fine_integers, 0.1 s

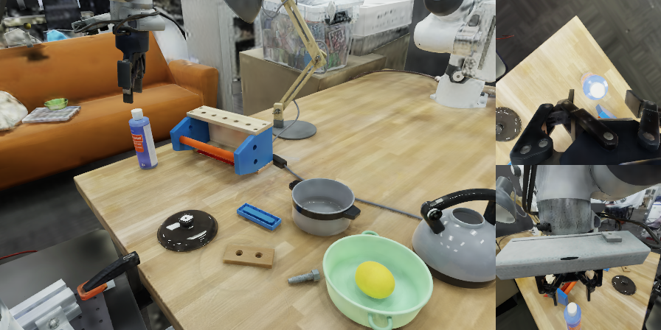R 338 512 203, -17 11 -98, 52 86 1, 76. Camera 169 -337 451, 43 75 -49, 85 -52 -5
33820,51183,20281,-7859,-28376,-928,7616

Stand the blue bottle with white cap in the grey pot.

33999,51544,19876,-7915,-28281,-810,7555
